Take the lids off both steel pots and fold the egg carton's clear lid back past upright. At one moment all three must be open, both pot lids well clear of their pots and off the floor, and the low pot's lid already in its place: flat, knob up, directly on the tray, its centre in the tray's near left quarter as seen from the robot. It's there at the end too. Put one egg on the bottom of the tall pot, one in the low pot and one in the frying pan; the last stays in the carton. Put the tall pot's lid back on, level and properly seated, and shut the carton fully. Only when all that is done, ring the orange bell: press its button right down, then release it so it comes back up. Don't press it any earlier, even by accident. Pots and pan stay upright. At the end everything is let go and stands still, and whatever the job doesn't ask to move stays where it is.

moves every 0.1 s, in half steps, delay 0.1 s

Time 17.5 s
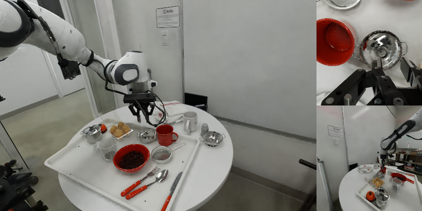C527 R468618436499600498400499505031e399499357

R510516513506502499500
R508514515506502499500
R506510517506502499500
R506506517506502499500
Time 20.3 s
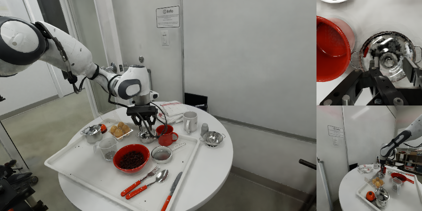C527 R469634437499600500400499506038e402510360

R502506502
hold
hold
hold
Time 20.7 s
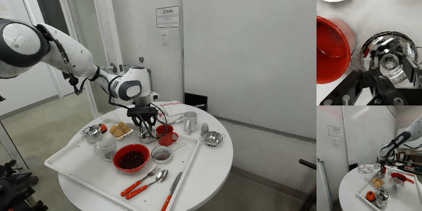C527 R470635437500600500400500506038e402511360

hold
hold
R500500500500500500461
R500500500500500500461
R500500500500500500465
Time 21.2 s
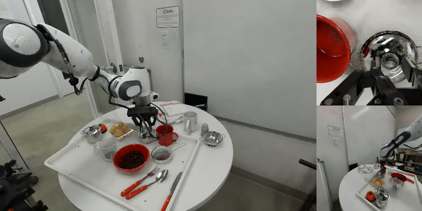C527 R470635438500600500400500506026e402511360

R500500500500500500474
R500500500500500500482
R500500498500500500485
R500500498500500500485
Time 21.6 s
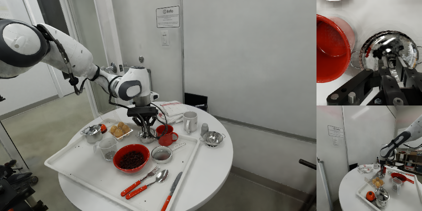C527 R470635438500600500400500505014e402510360

R500500498500500500485
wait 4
R498496500
R498494500
R498480500
R498464500
R489420492
R480380485
R454386464498498502490
R425408438496494501490
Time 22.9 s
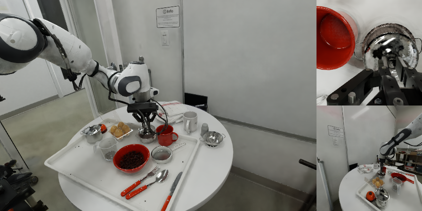C527 R470625440500600504400500506014e401505359

R404440419492492503490
R419464423492492501490
R420478421492492499490
R422482417494492497490
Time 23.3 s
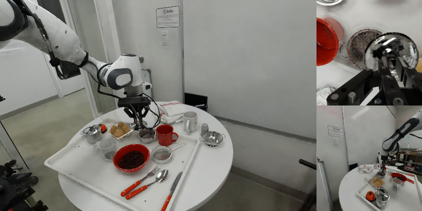C527 R460620435498600503400498503014e396494356

R415482412494492497490
R429478426494492497490
R425474426496492497490
R421474425496492497490
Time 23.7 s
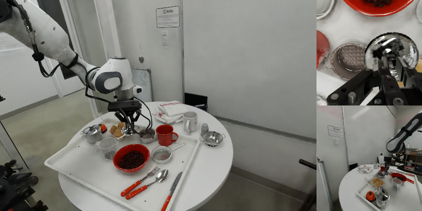C527 R451621428498600502400498500014e391486354

R414476420496490497490
R427476430496492497490
R423476429498492500490
R421476429498492500490
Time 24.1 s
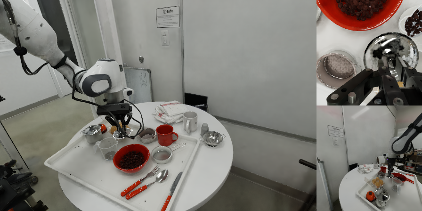C527 R440620420499600501400499496014e386479350

R413476424498490500490
R428476434498492500490
R424476434498490498490
R420476431498490498490
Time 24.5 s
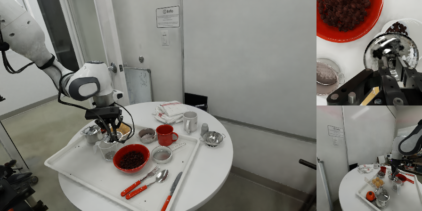C527 R430620414499600501400499493014e382474346

R413476426498490500490
R428476436498494500490
R426476436500494500490
R424476434500494498490
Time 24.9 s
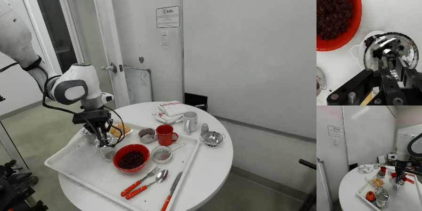C527 R421620408499600501401499489014e379470343

R415478428500494498490
R427478438
R427492440500496500490
R427506440500494500490
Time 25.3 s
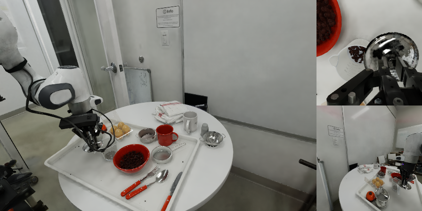C527 R410620400499600501401500485014e376466339

R433514441
R448536451
R462556465
R481570477
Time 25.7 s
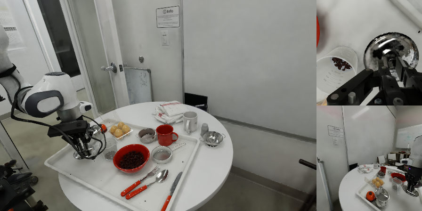C527 R402625395499600501402500482014e375467340

R494576483
R502572488
R504550497
R501540504
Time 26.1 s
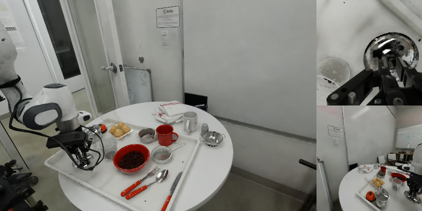C527 R401635392500600500401500483014e378472345

R499532506
R499528506
R499526504
R500524502
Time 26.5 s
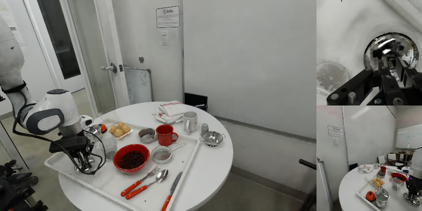C527 R401640392500600501401500483014e379476349

R500522500
R500520500
R500520500
R500514502
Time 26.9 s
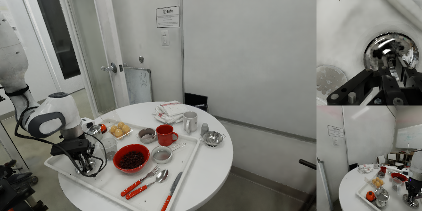C527 R401643392500600501401500483014e381478351

R498510502
R498504502
hold
hold
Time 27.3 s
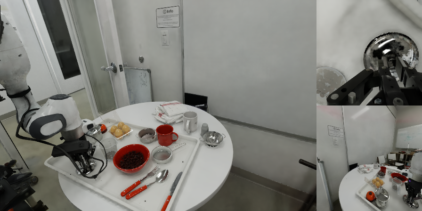C527 R401644393500600501401500483014e381480351

hold
R500500500500500500521
R500500498500500500521
R500500498500500500521
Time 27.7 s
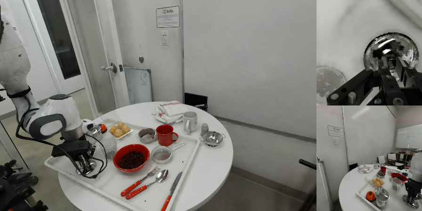C527 R401644393500600501401500483022e381480351

R500500498500500500513
R500500498500500500505
hold
hold
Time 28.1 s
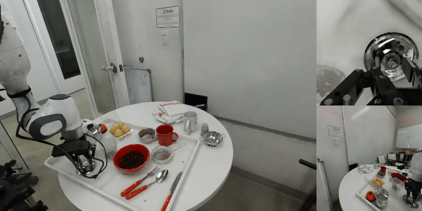C527 R401644393500600501401500483035e380478350

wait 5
R498456498
R498414498
R497374506
R489344507
R478356527497496504500
R470382541496494503500
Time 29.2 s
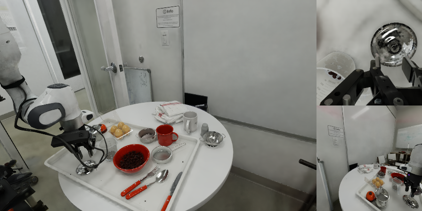C527 R403629398501600503402501481035e376471344

R472416545496492503500
R478448558494492501500
R485470571494492499500
R488480579492492499500
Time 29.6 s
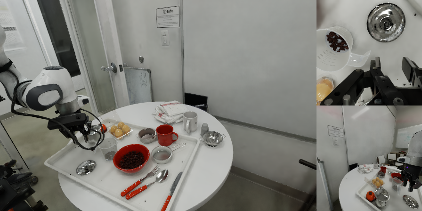C527 R398618407498600504403499476035e373465338

R491488586492492497500
R492494592492490497500
R494498592493492495500
R494498594493490495495
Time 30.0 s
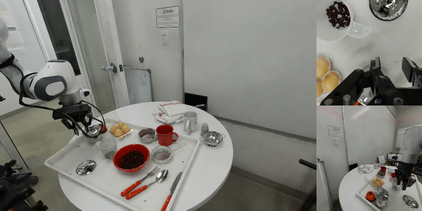C527 R396616418497600504404499471035e372467341

R492498594493490495495
R490498589493492495495
R495500566493494495500
R497500556493496495500
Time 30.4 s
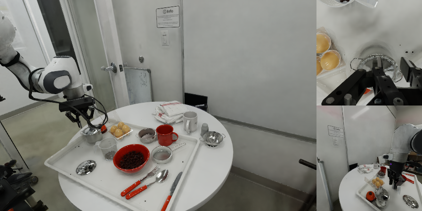C527 R394615432497600504407499465030e371472346

R498500548493496495500
R498498544493498495500
R499498540493498495500
R500498532493498495500
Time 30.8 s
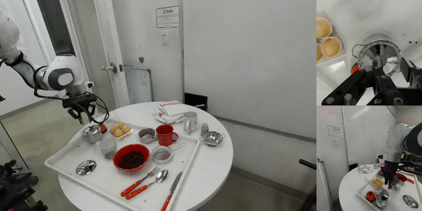C527 R393614439497600504407499462030e370476349

R501498526493498495500
R501498522493500495500
R501498520493500495500
R503498521493500495500
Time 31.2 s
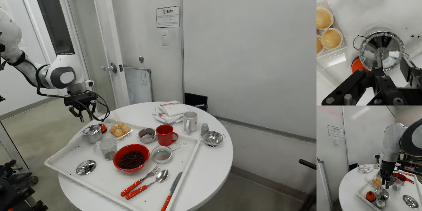C527 R392614443497600503408499461030e370478351

R504498519493500495500
R504498513493500495500
R505498507493502495500
R506500501493502495500
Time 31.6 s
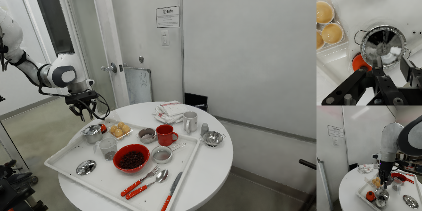C527 R392614445497600503408499460030e370479352

R506498499493502495500
R504498499493502495500
R504498499493502495500
R504498501495502495500
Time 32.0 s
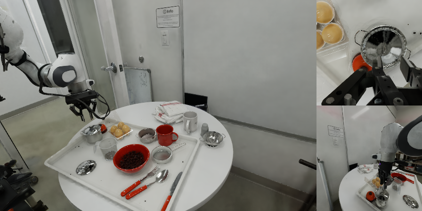C527 R392614445498600501409499460030e370479352

R504498501
hold
hold
hold
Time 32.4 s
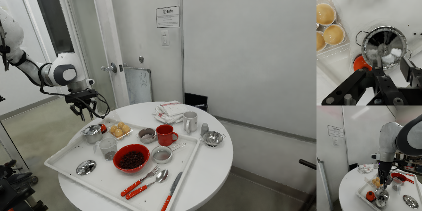C527 R392614445499600500408500460030e370480353

R504522499500498500500
R504540499500494500500
R506544501500494500500
R505548505502492500500
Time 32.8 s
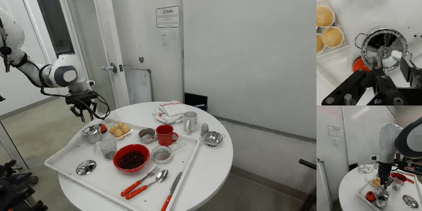C527 R393617444500600498408499460030e370482354

R503542510504492501500
R500536512506492501500
R500528512506492501500
R500524512506494503500
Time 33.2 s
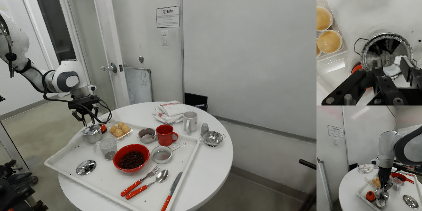C527 R393623444500600497409499459030e370485356

R499520510506494503500
R499520510508494503500
R499520510508494503500
R499520510506496503500
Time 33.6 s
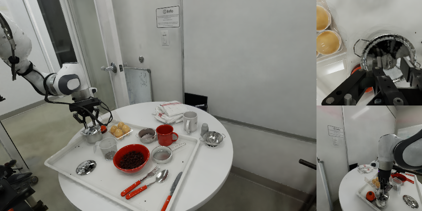C527 R393626444500600497409499459030e371487357

R497514510506496503500
R496508512506496503500
R496504512506496503500
R497502510508496503500
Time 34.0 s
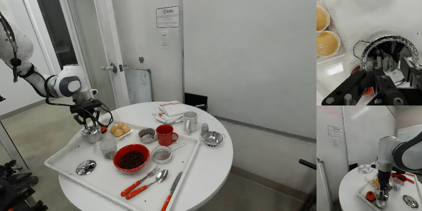C527 R394628444501600497409499458030e371488358

R497500510506496503500
R497500508506496503500
R497502506506496503500
R498502502
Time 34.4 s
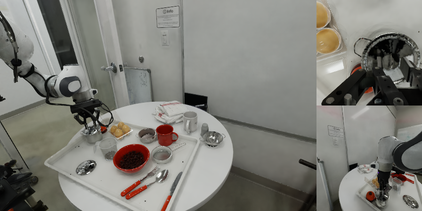C527 R393628445500600499410500457030e371488358

hold
R497500496
R497500496
R497498496
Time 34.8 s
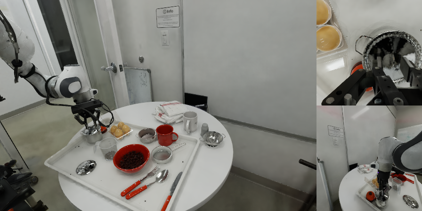C527 R394628446500600500410500456030e372489358

R497498496
R499496496
R499496496
R498494498
R498494498
R498494498
R498494498
R498494498
R498496498
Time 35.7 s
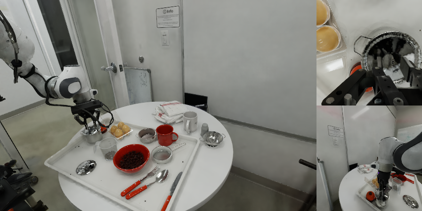C527 R393628445499600500410500457030e372488358

hold
hold
hold
hold
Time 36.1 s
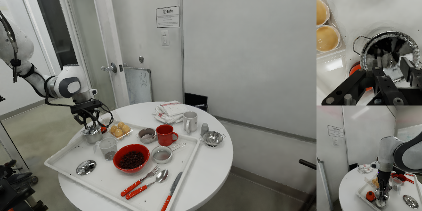C527 R393628445499600500410499456030e372488358

hold
R502500500500502500469
R502500500500502500469
R502500500500500500472
R502500500498500500481
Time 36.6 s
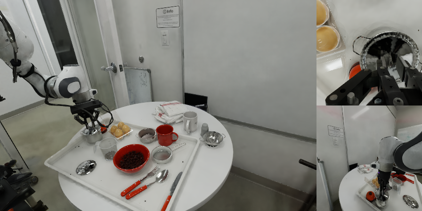C527 R393628445499600500410499457014e372488358

R502500500498500500490
hold
hold
hold
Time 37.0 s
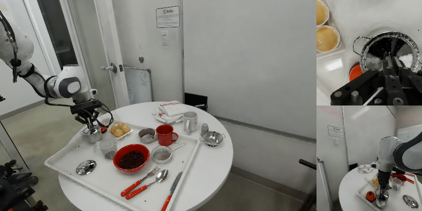C527 R393628445499600500410499457003e372488358

hold
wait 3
R500498502
R501494504
R501484504
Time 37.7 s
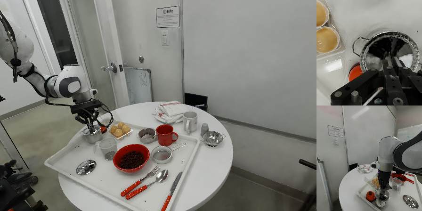C527 R393628445499600499410499457003e372488358

R502474502
R494444485
R486418468
R474428438
